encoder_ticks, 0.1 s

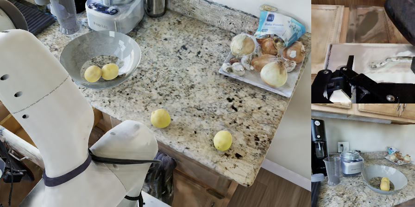R joints 82 37 17 -130 -73 134 165, 7 447 -101, 54 2 -84, 2 100 3, 88. Camera -168 -206 846, 54 31 -78, 49 -87 0
2982,2465,2238,565,1213,3567,3925,88

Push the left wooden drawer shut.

3077,2529,2104,606,1218,3657,3930,88
